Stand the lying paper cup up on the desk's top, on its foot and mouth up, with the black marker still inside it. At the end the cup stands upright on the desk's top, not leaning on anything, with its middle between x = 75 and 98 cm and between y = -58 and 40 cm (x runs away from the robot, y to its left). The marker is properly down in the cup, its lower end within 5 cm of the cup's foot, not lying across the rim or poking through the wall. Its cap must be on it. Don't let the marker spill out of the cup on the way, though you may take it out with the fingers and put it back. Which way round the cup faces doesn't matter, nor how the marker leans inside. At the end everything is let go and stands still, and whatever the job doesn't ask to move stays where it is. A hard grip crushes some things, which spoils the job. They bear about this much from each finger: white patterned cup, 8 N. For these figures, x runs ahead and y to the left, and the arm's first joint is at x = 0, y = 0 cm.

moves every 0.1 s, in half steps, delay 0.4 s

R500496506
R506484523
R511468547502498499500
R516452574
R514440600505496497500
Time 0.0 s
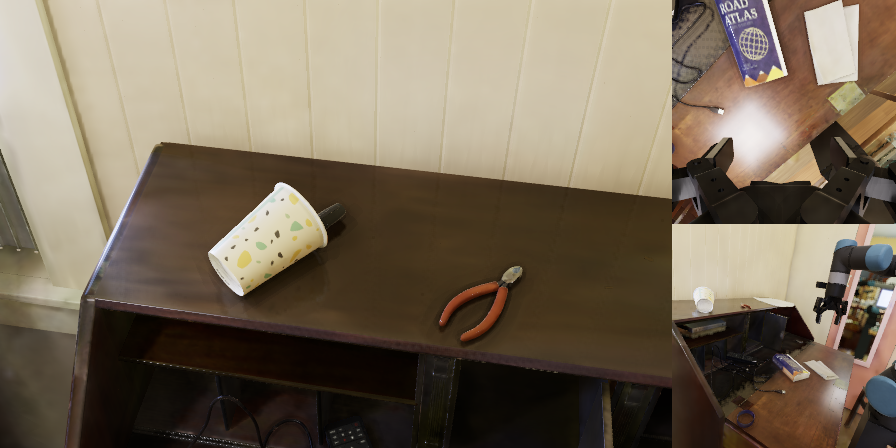C547 R511685287498600497560499420085

R513432625505496497500
R506430648507496496500
R498432666507496496500
R487440682507496496500
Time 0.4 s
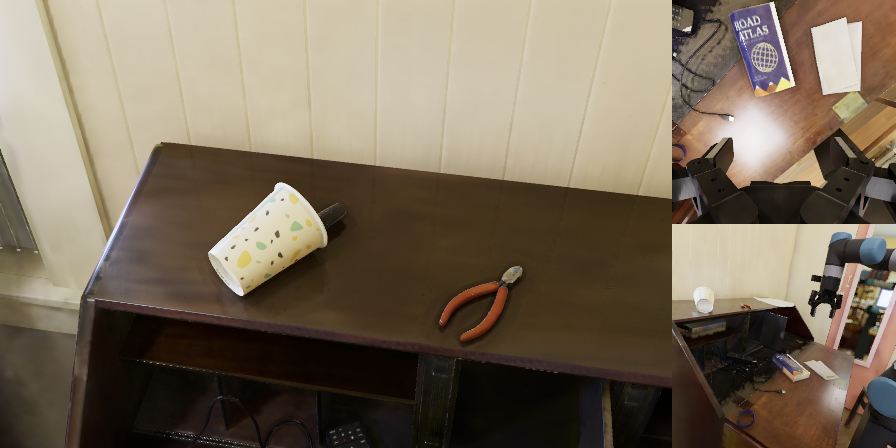C547 R514677299500600499561499421085

R474450693507494498500
R459464701507494498500
R442476700509494498500
R427492695509494498500
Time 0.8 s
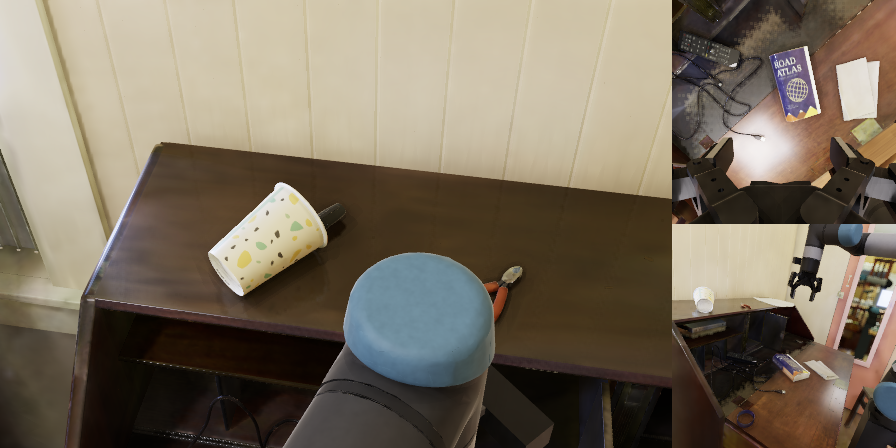C547 R514662332503600505563502423085

R414504683508496500500
R403516669506496500500
R398526651506496502500
R398532630506494502500
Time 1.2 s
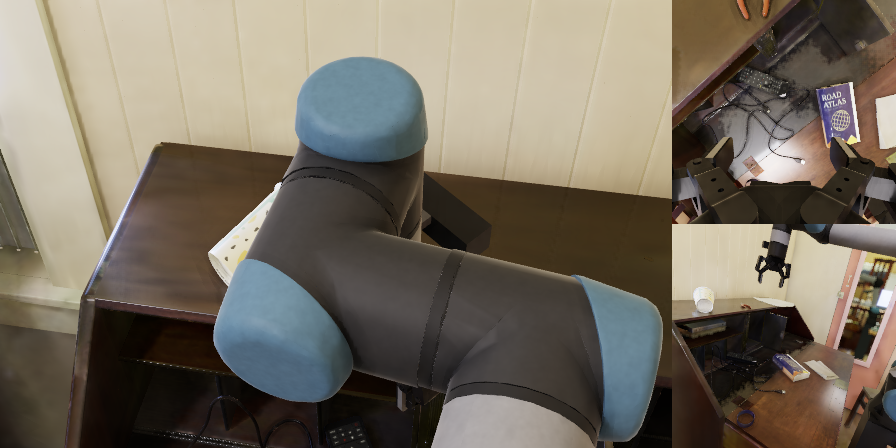C547 R505658364504599511566506425085

R405534607506496502500
R419532582504496501500
R436530560
R461522534
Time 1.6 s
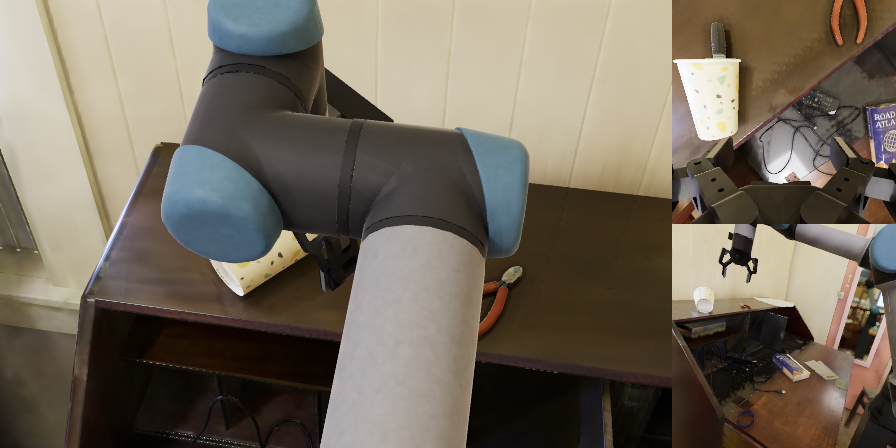C547 R488660393503599516568510427085

R481514515
R493508502
R498506499
R498508499
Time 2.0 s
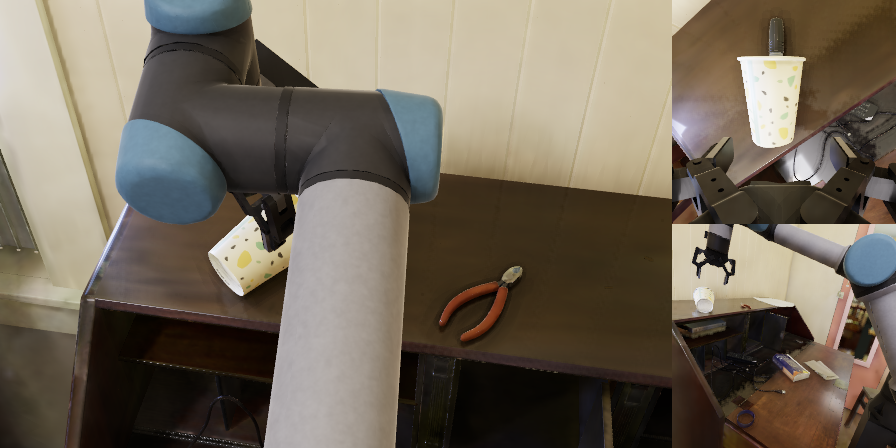C547 R476664405502598518569512429085

R498508499
R498506499
hold
hold
hold
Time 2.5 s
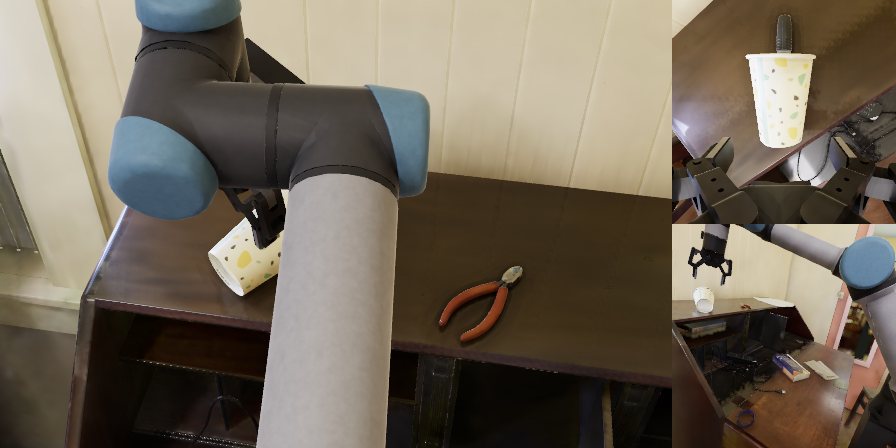C547 R475665405502598518569512429085

hold
R504552514492500500500
R509650532476502497500
R511692539470502495500
R508628523480502496500
R502538507494500500500
R500496500
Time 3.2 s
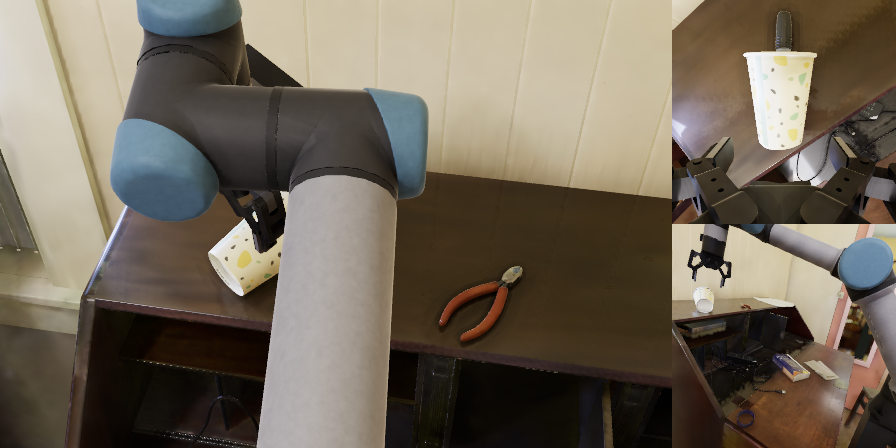C547 R476674408502599512569507428085

R499494502
R501496502
R502496501
hold
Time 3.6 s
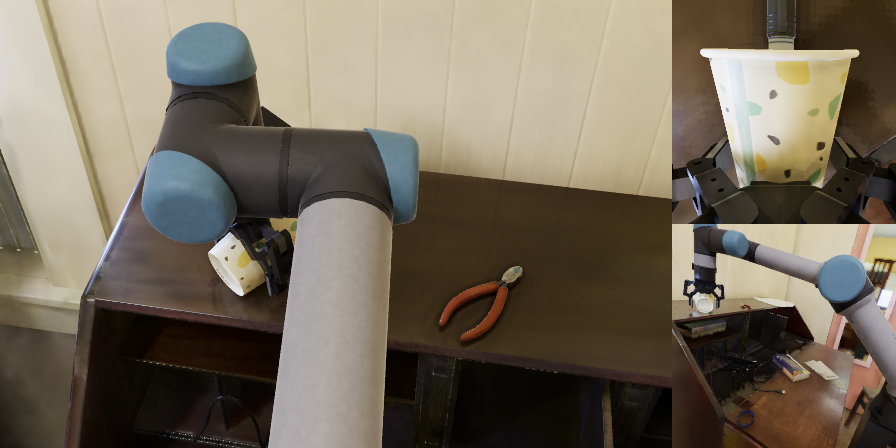C547 R476691410504600503569500427085

hold
R501496502
hold
hold
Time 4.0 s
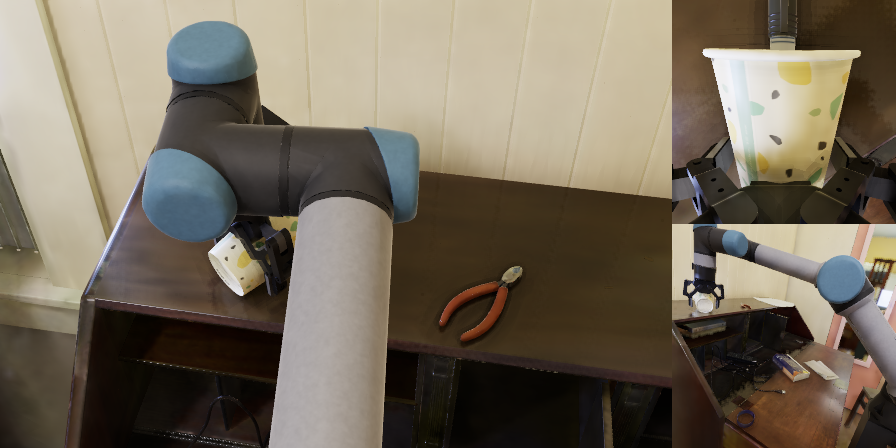C547 R476691410504600503569500427085

hold
hold
hold
R500502500
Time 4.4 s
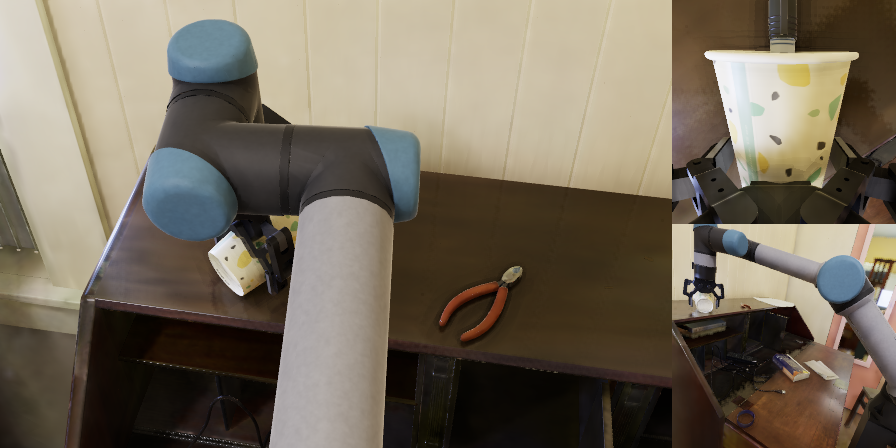C547 R477691411504600503569500427085

R500502500500500500480
R502502501500500500480
R502500501500500500482
hold
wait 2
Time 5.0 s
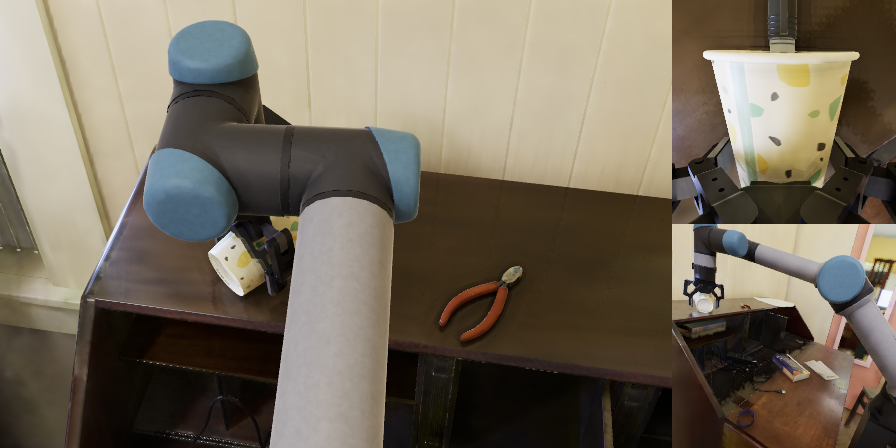C547 R477691411503600503569500427069

R499492502506500493500
R501484504512498489500
R502472507521494477500
R504464507527490473500
R502464507531490467500
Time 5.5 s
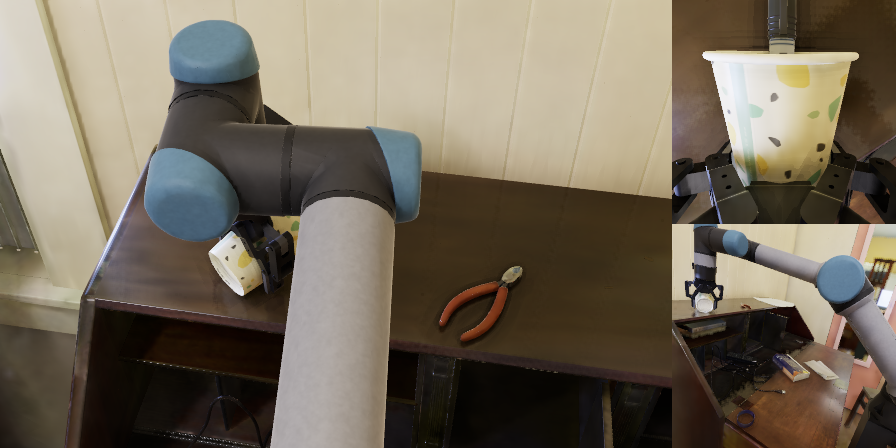C547 R477691411504600504569500427065

R502466507532490470500
R502470509532490470500
R503470509534490470500
R503474509534490470500
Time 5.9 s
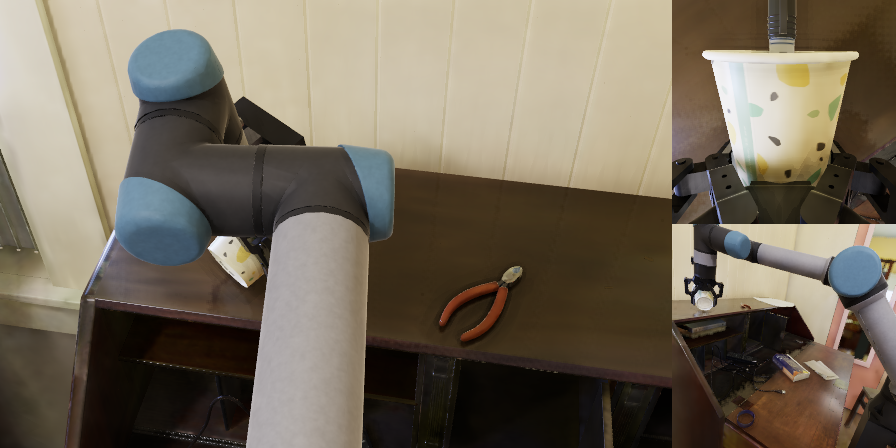C547 R478686412519596519572500430065

R502474507533490472500
R502476507533490472500
R502476507535490473500
R502480507535490473500
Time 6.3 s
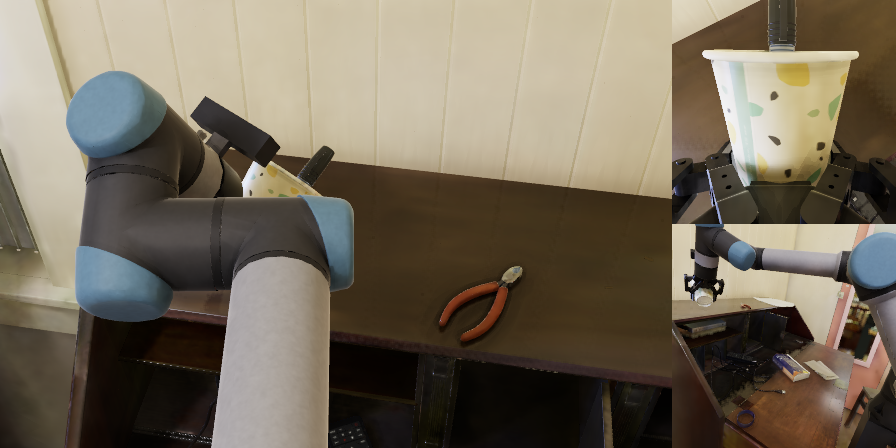C547 R479682415536583542576500435065

R502480507535490473500
R501482504535490473500
R501486504537490474500
R499490502537490475500
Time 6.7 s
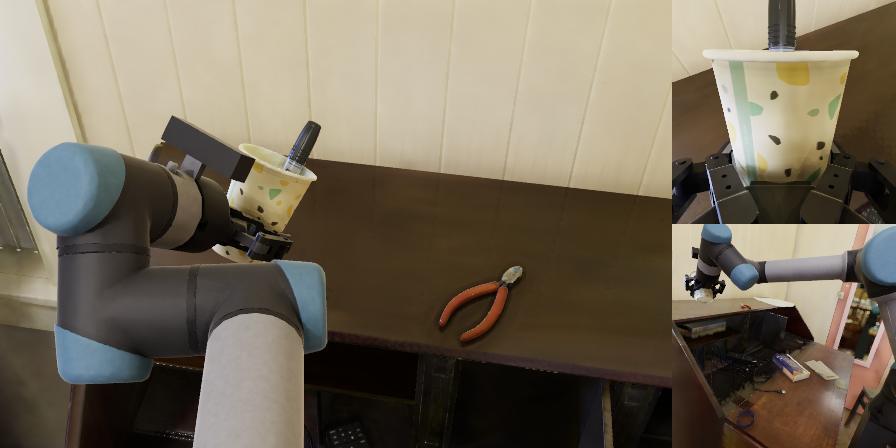C547 R480679416544568559580500440065

R501492502536490477500
R499494502534490477500
R499494502534490477500
R498496499536492477500
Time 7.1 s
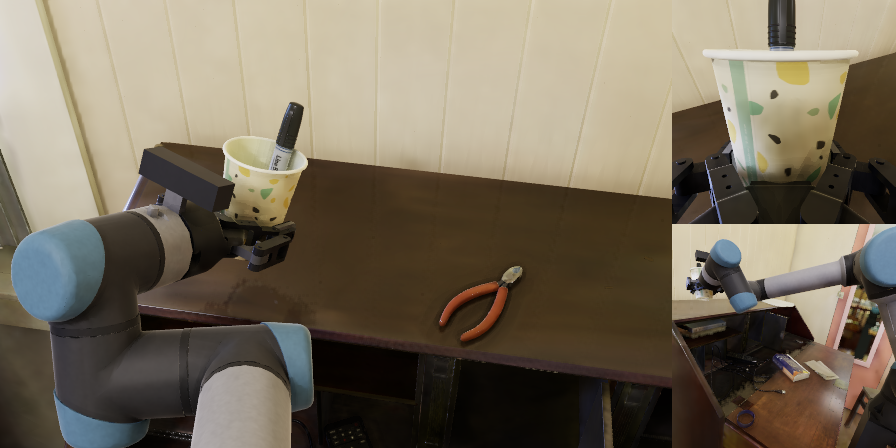C547 R481675417549545575583501445065

R499498498538490478500
R499500496538490478500
R499498496538490478500
R497498495532492483500
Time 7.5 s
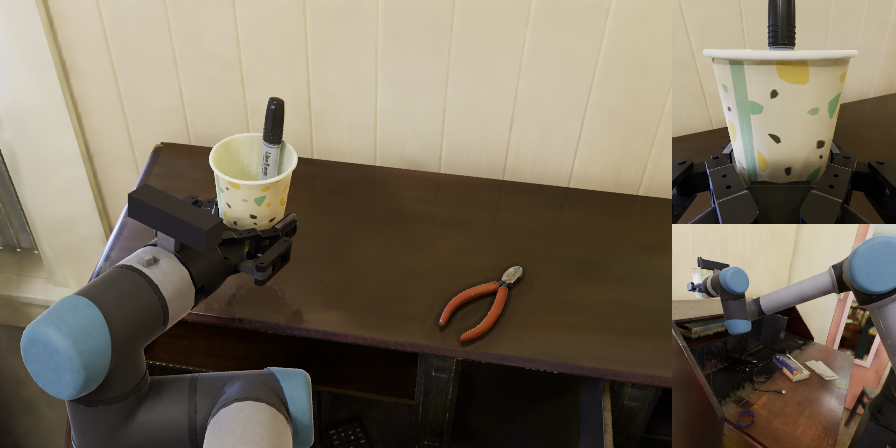C547 R481673418549519585587500450065

R497498495527494487500
R497500495522494490500
R499500498517496493500
R499502498515496492500
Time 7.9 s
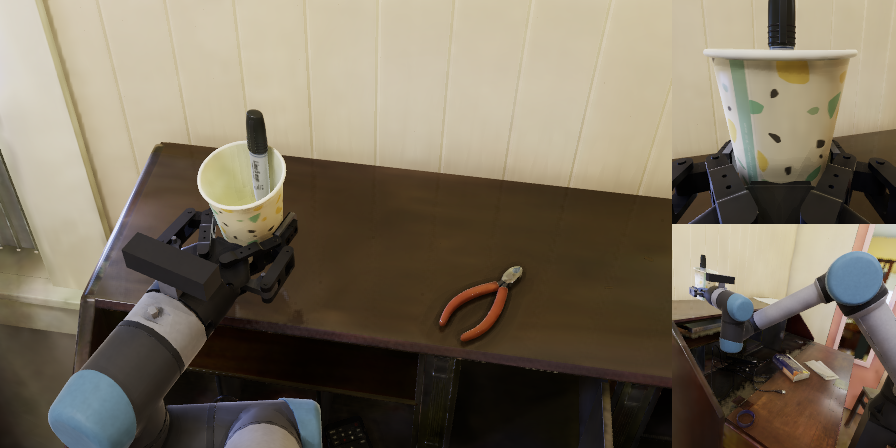C547 R481672416544490589590500456065

R499500498515498492500
R497502495517496493500
R497500495517496493500
R499502496514496494500
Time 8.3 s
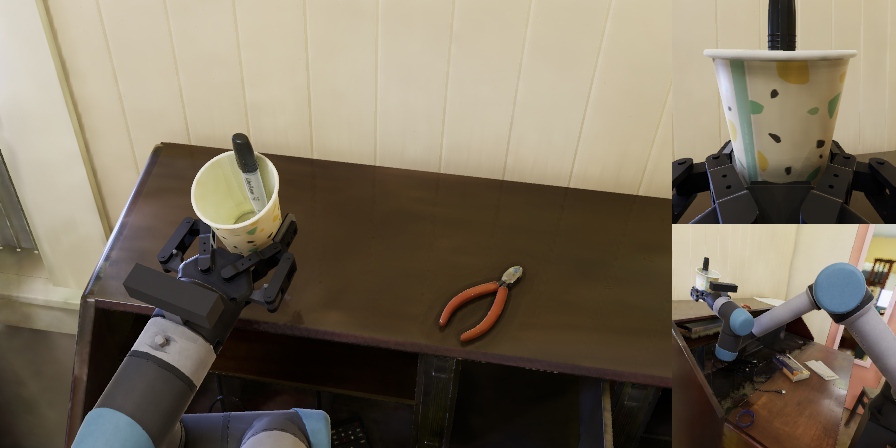C547 R480672416541479589591500458065

R501502498508498494500
hold
hold
hold
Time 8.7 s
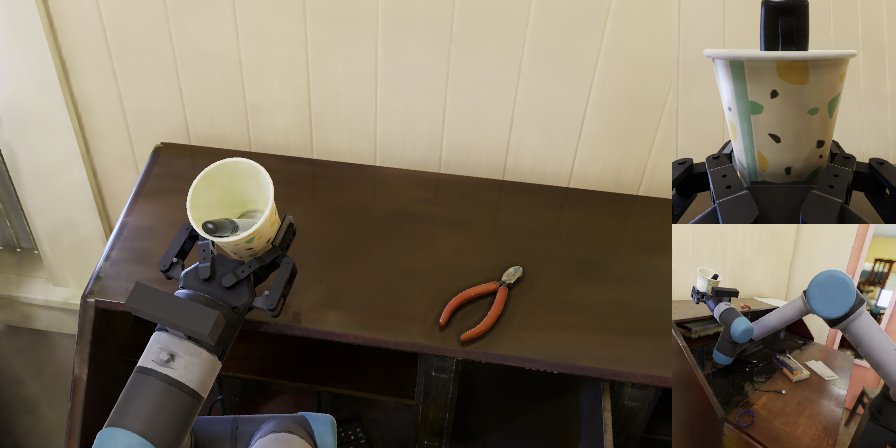C547 R480671415538468587592500460065

hold
R501502504497500503500
R500508513488500507500
R502516521476498512500
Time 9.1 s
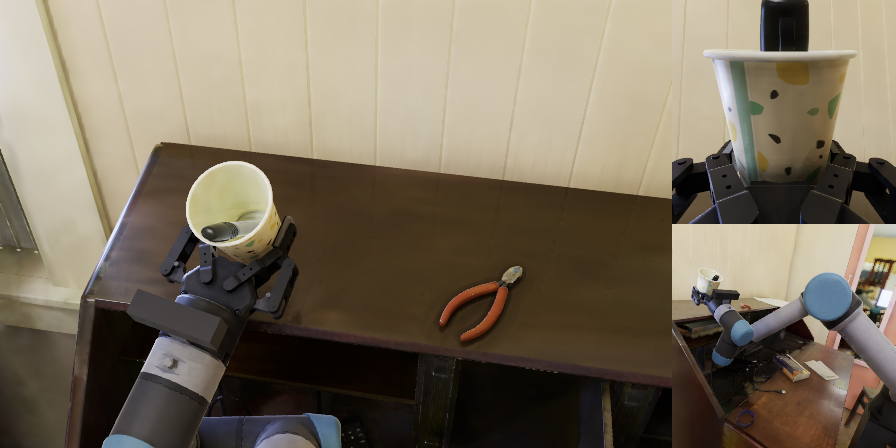C547 R480671415537467587592500461065

R503526524464498514500
R504532520459498519500
R507538512457500518500
R506538502459502517500
R506534495466502515500
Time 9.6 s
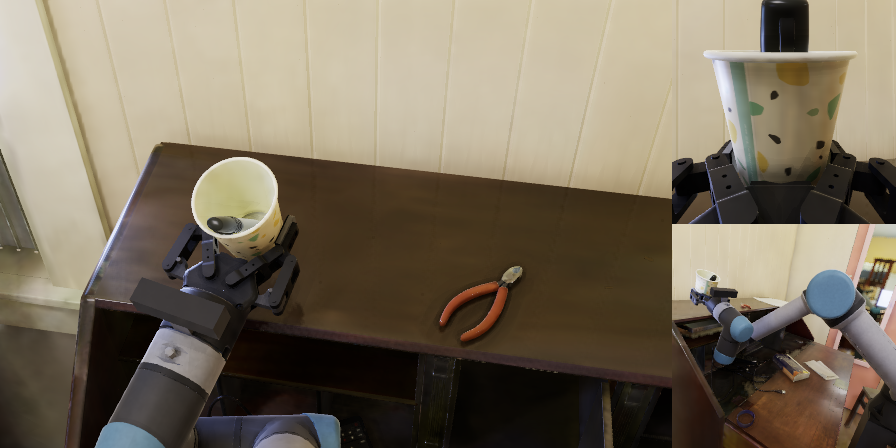C547 R480675418538480590592500461065

R504522493478502510500
R502506494490502505500
R499496496
R499492498
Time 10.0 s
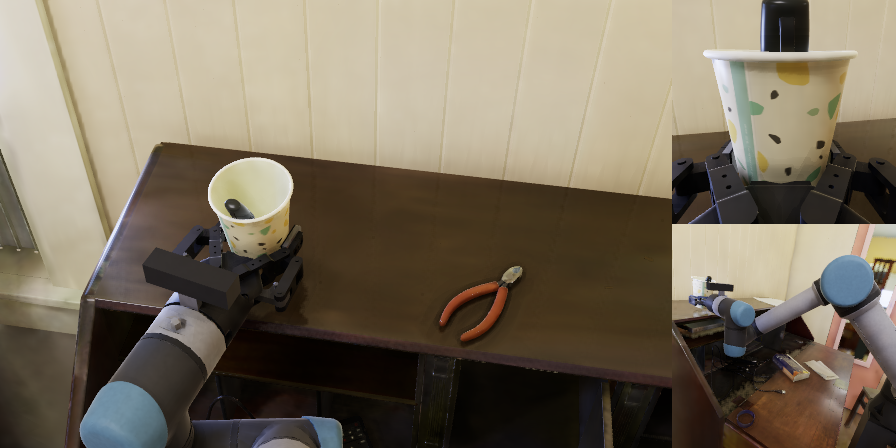C547 R481683420539509592592499461065

R499492498
R499492498
R498494499
hold
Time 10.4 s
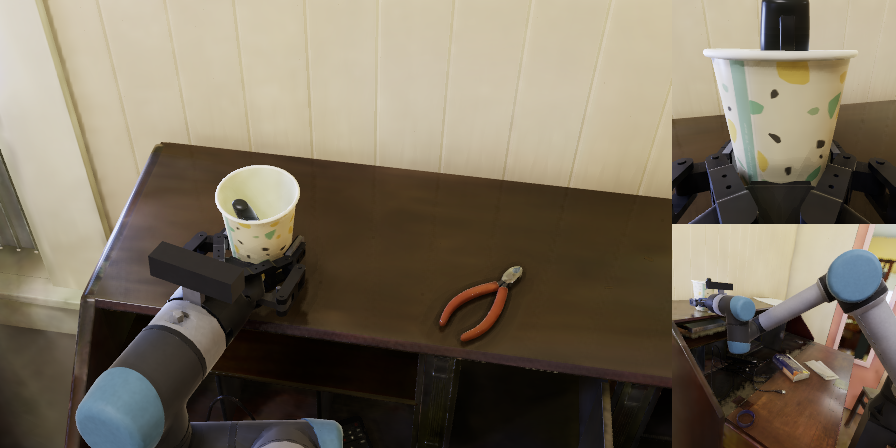C547 R482685419540514591592500460065

hold
hold
hold
R498504499
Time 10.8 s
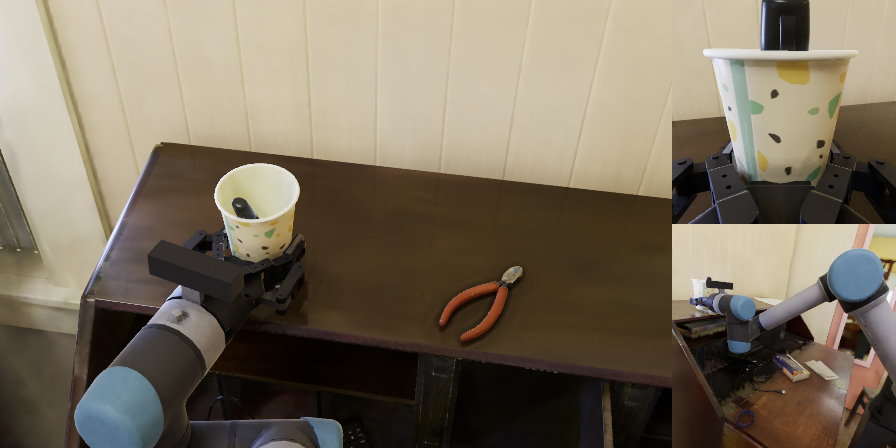C547 R482684419540513591592500460065

R498508499
R500510500
R500512500
R500510500500500500520
R500510500500500500520
R500510500500500500518
R500510500498500499507
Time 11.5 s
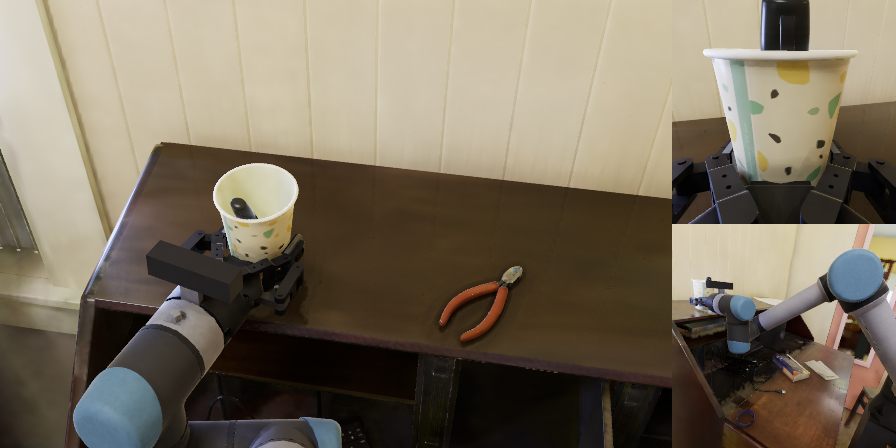C547 R482684419540513591592500460065

R497502491
R493492483
R484472464
R479458450
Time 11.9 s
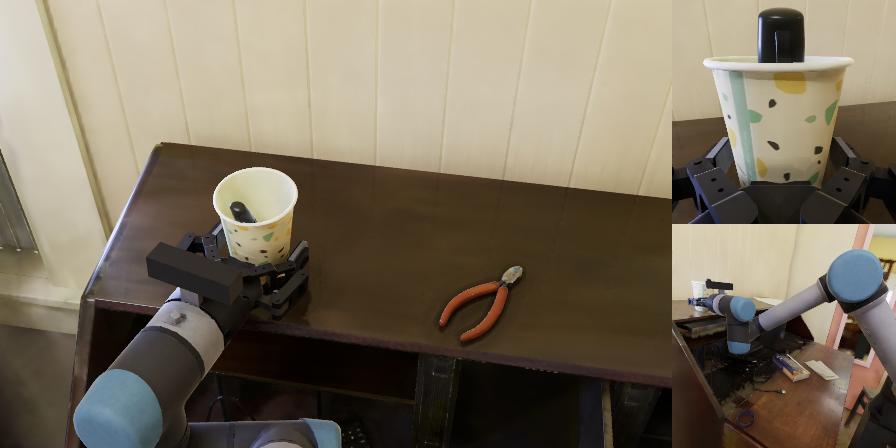C547 R481685419539513591592500460085

R471442431
R467434421
R467434423
R471442431
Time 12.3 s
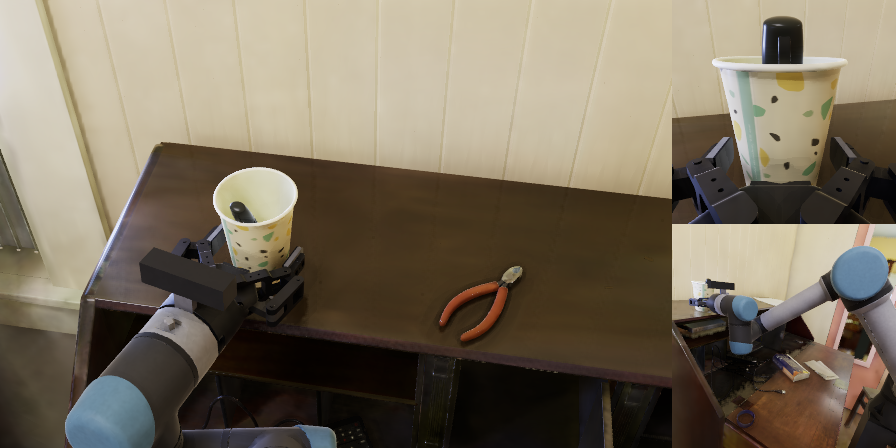C547 R479682414540514591592499460085

R481462459
R491480481
R499494498
R501494498
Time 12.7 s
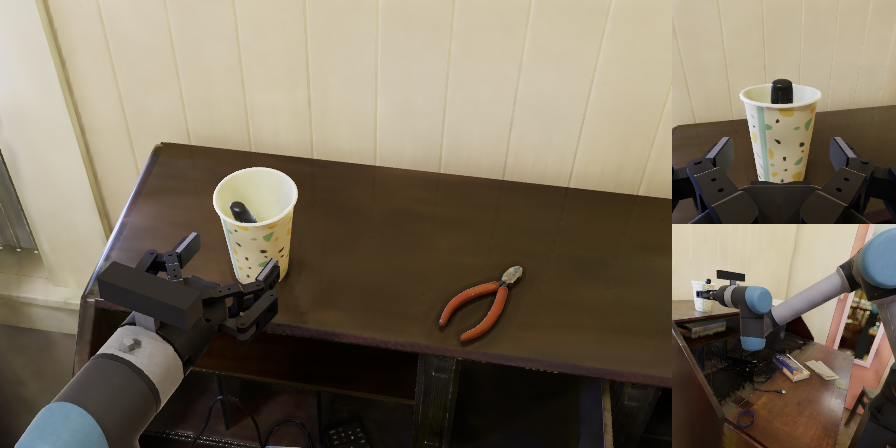C547 R473671400540514591592500460085

R501494498
R500494500
hold
hold
hold
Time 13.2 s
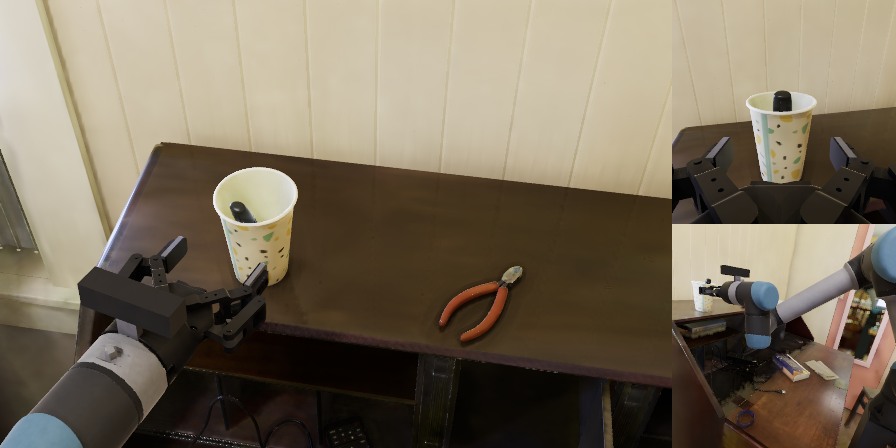C547 R473670398540513591592500460085

hold
hold
hold
hold
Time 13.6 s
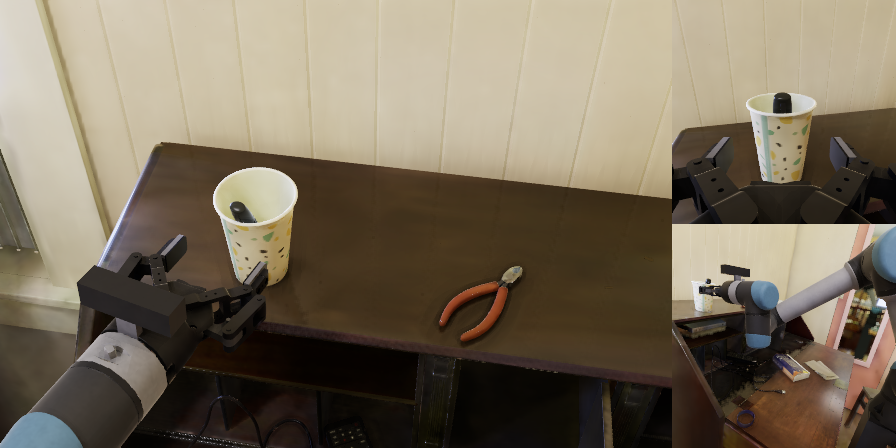C547 R473670398540513591592500460085

hold
hold
hold
hold
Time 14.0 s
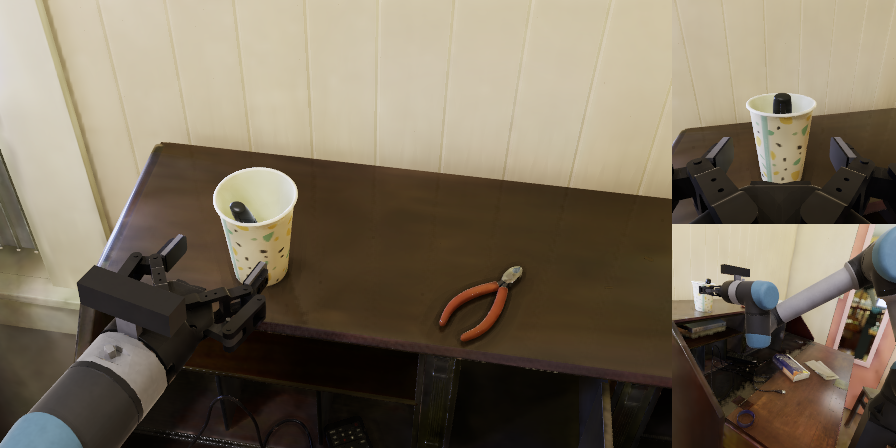C547 R473670398540513591592500460085

hold
hold
hold
hold
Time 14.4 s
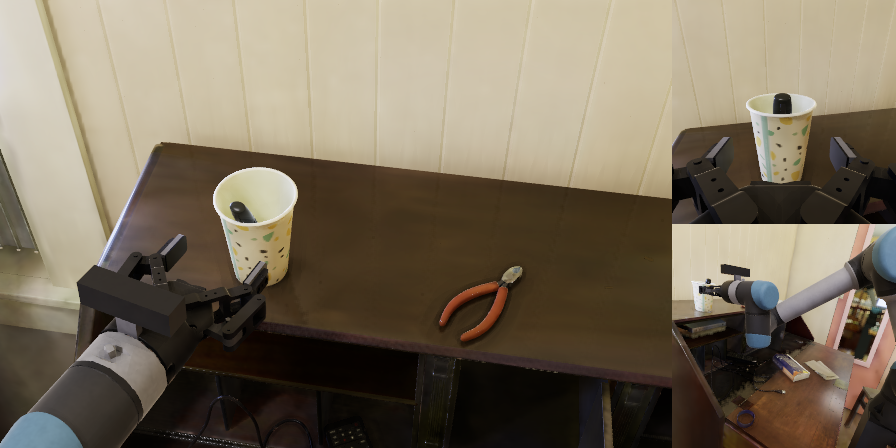C547 R473670398540513591592500460085

done
